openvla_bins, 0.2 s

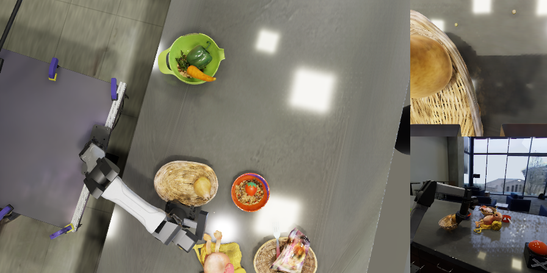R -107 230 1356, 26 -23 94, -17 95 27, 5. Camera 1439, 0 -10 -100

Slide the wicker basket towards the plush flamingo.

128 128 129 128 128 129 0
